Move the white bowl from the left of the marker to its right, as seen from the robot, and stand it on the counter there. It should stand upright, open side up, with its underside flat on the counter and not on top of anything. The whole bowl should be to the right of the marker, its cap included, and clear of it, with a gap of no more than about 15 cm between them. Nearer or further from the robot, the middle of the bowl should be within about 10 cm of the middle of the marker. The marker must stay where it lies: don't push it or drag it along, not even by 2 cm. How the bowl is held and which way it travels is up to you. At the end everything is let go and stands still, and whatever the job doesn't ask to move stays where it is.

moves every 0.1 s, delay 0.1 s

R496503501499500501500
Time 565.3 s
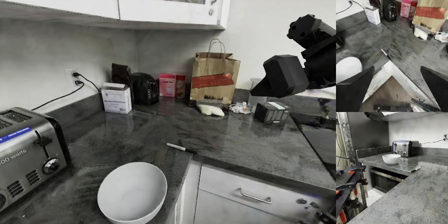C525 R553525329467561572591501541086

R487511503495501502500
R473522505490501503500
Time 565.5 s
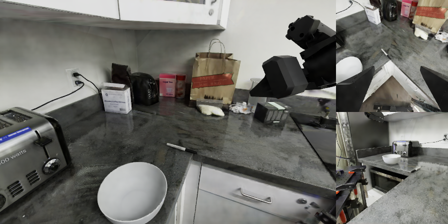C525 R551526329466563570591503542086

R460532505486503505500
R450542502484504505500
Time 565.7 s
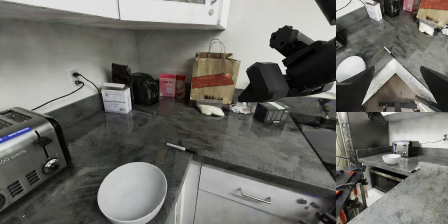C525 R544533330465568564591509539086

R443549497482505505500
R440554491482506503500
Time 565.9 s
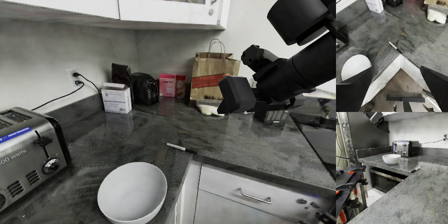C525 R532543329465575557592517534086

R440557484482506501500
R445557478484507499500
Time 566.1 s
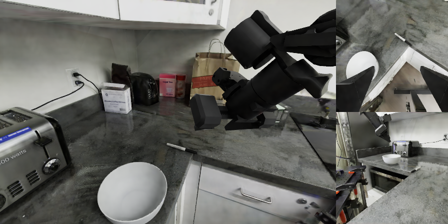C525 R520555326468581548594521528086

R452553474487507498500
R461546475490506498500
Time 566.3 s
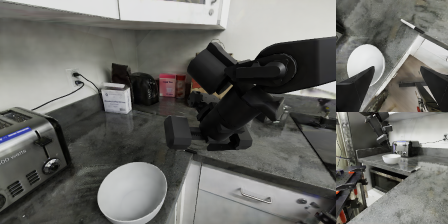C525 R511566320471586542595522521086

R472536479493505498500
R484522487496503499500
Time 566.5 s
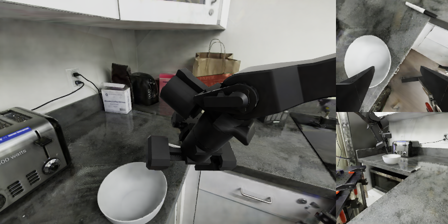C525 R505574315474589538596521517086

R494508495
hold
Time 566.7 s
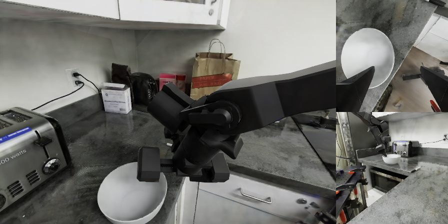C525 R503576314475589537597521515086

hold
hold
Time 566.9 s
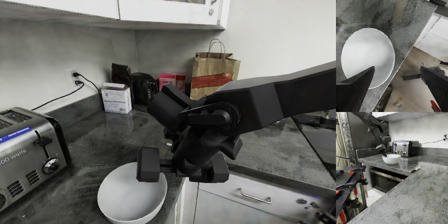C525 R503576314475589538597521515086

hold
R497504503500500500460
R495510505500500500460
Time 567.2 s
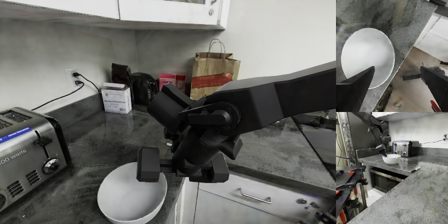C525 R503577315475589537597521515072

R494513506500500500472
R494513505500500500493
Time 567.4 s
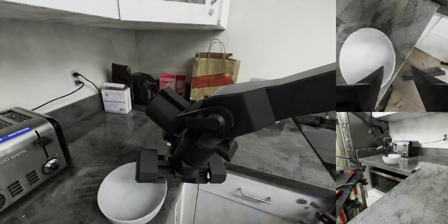C525 R502579316475589538597521515035

R494513505500500500508
R494513506
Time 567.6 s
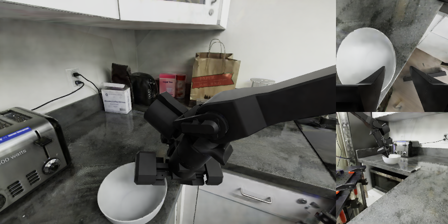C525 R501582317475589538597521515043

R494512506
R494512506
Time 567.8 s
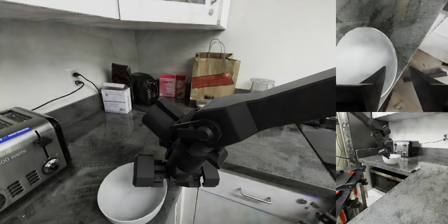C525 R500585318475589538597521515043

R496509503
R497508503500500499491
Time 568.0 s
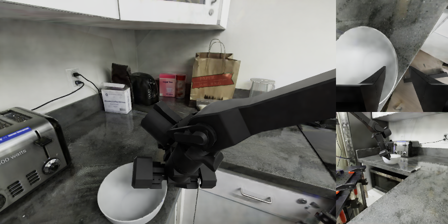C525 R499587319475589538597521515043

R497508504500500500491
R497508503499500500487
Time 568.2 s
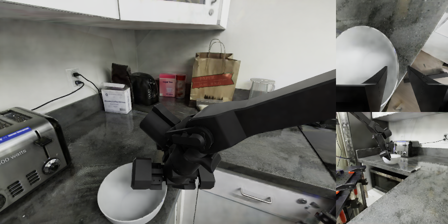C525 R499588319475589537597520515031

R498506503500500500492
R499503501500499500472
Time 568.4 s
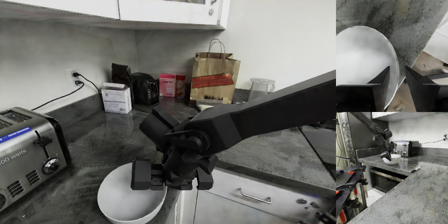C525 R498589320475590537597520515020

R500501500500500500479
R500501500500500500488
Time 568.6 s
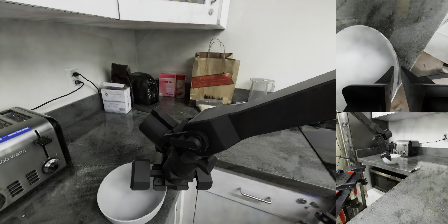C525 R498590320475589537597520516002

hold
hold
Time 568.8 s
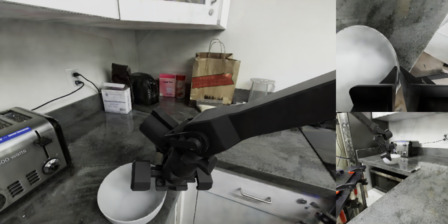C525 R498590320475589537597520516002

hold
R500494500
R500488500
R499484501
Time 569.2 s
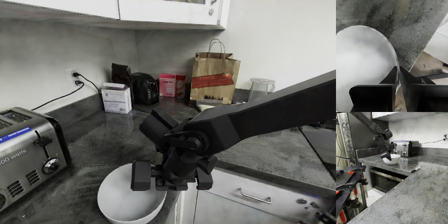C525 R498588320476590537597520516002

R499483501
R500484500
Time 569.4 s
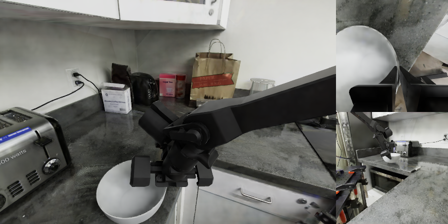C525 R498585320476590537597520516002

R500484500
R499483501
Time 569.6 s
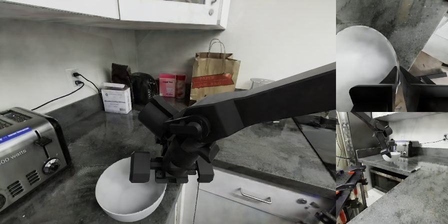C525 R498582320476590537597520516002

R499486501
R499492501
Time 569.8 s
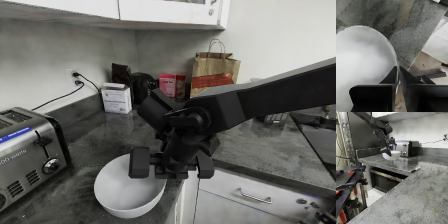C525 R498579320476590537597520516002

R500497500
hold
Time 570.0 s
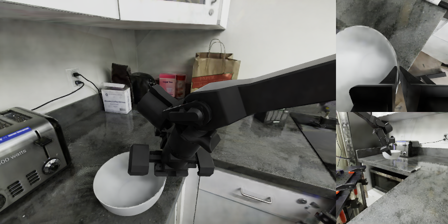C525 R498579320476590537597520516002

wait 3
R503499507500502500498
R512498526500507500498
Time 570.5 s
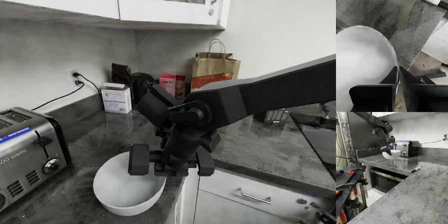C525 R498578321476590537597520515002

R526498551500513500498
R544498572500519500498
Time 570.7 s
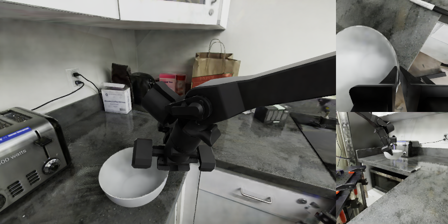C525 R503578330479590539598520507002

R562497585500524500498
R579498588500527500498
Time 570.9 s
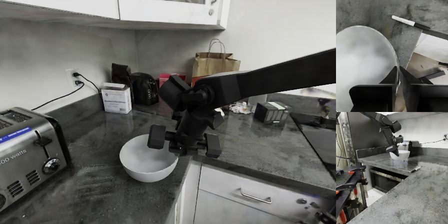C525 R514578347485590542598520491002

R593499584500528500498
R602501575500527500498
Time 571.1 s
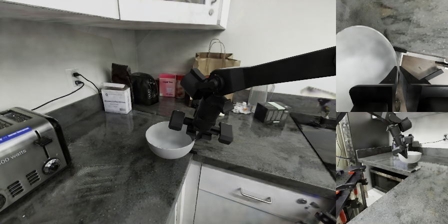C525 R533578364494590544594520472002

R602501561500525500498
R593501545500521500498
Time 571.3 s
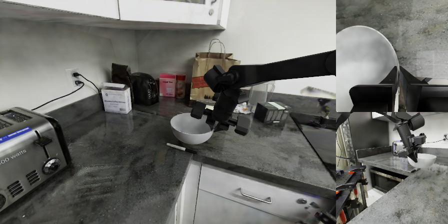C525 R554578377502590544587520455002

R574501530500516500498
R546502516500510500498
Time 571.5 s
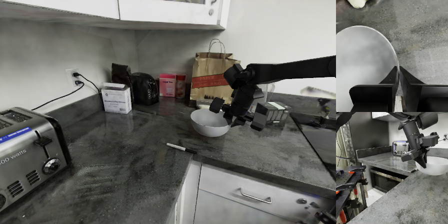C525 R570578383508590544581520445002

R518501506500504500498
hold
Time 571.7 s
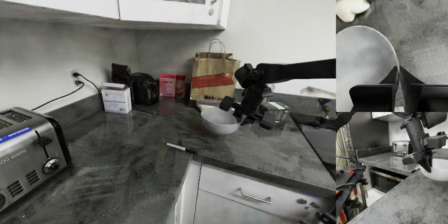C525 R575579385509590543579520442002

hold
hold
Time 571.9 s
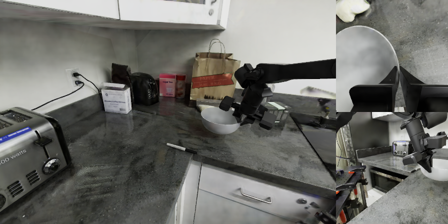C525 R574579385509590543579520442002

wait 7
R500505500
R500509500
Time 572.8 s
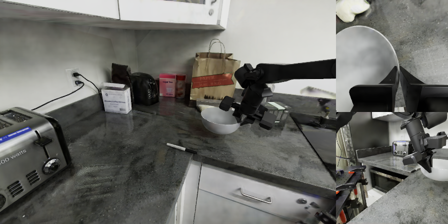C525 R575579385509590543579520442002

R500511499
R500510500
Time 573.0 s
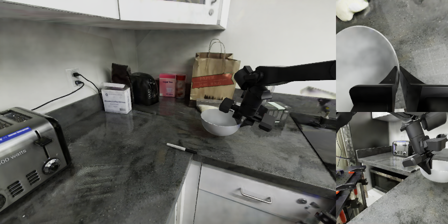C525 R575582384509590543579520442002

R501509500
R500508500
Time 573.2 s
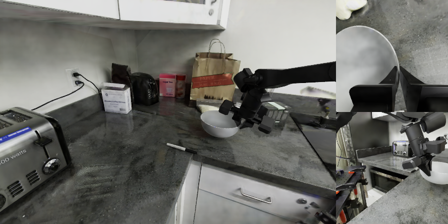C525 R575583384509590543579520442002

R500507500
R499506500
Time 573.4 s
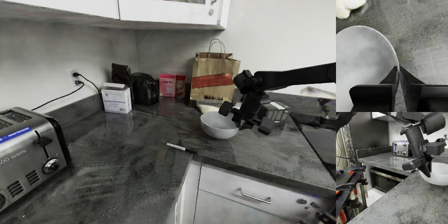C525 R575584384509590543579520442002

R501506500
R500506500
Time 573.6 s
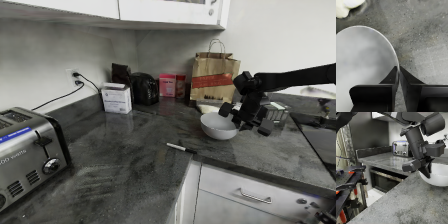C525 R575585384509590543579520442002

R501505499
R499505499
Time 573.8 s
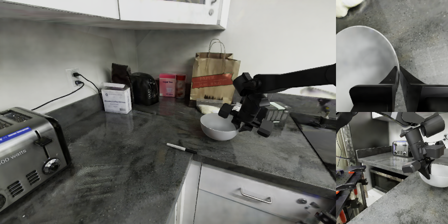C525 R575587384509590543579520442002

R501506500
R500505501
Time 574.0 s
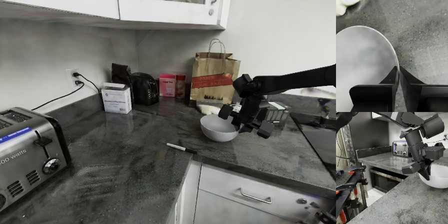C525 R575588384509590543579520442002

R501505500
R500505500
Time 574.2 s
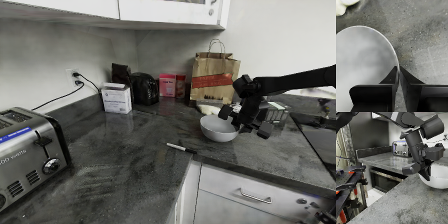C525 R575588384509590543579520442002

R500505500
R500505500
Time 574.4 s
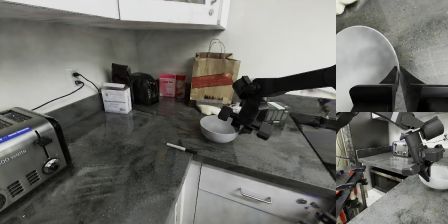C525 R575589384509590543579520442002

R500505499
R500503500
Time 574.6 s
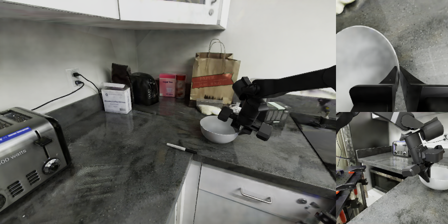C525 R575590384509589544579520442002

R500502499
R500502499
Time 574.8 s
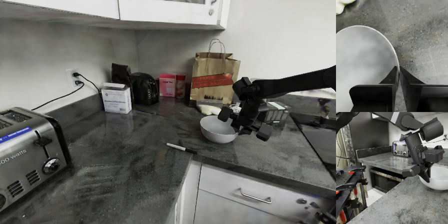C525 R575590384509589544579520442002

R500502499
R500502499
R499502499
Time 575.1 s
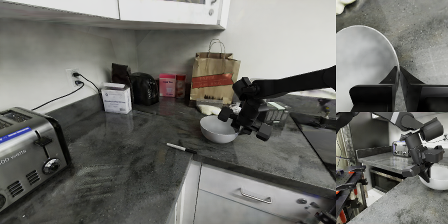C525 R575590384509589544579520442002

hold
R500501500500500500534
R500501500500500500534
R500500500500500500526
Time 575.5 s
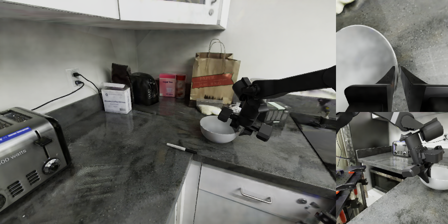C525 R575591384509590543579520442030

R500499501500500500505
hold
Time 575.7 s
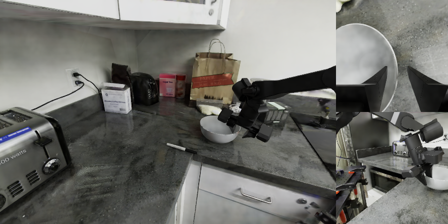C525 R575591384509590543579520442035

hold
hold
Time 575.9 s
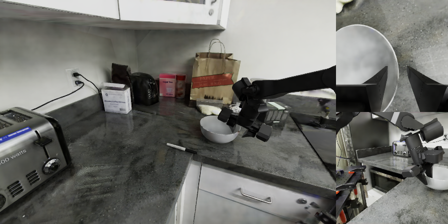C525 R575590384509590543579520442035

hold
R499494498500500500540
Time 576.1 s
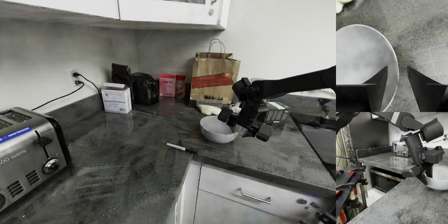C525 R575590384509590543579520442035

R500488497500500500540
R499485497500500500535
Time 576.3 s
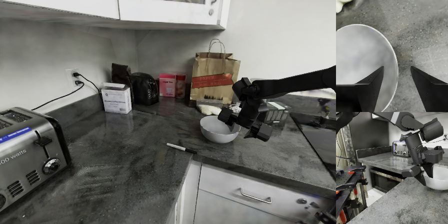C525 R575589384509590543579519442071

R500484497500500500514
R499484497
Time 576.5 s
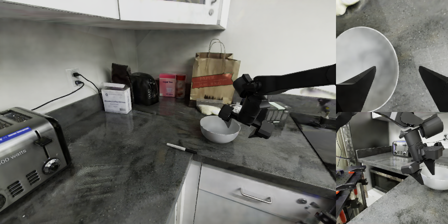C525 R574586383509590543579520442085

R500485497
R499484497
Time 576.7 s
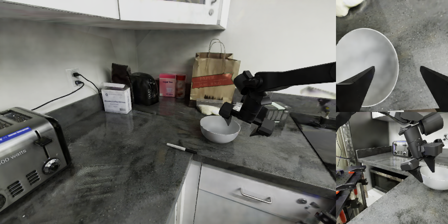C525 R574583383509590543579519442085

R500488497
R499487497
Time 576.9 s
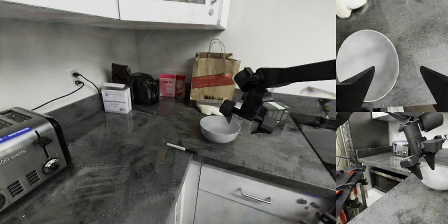C525 R574580382509590543579519442085

R500486497
R500484497
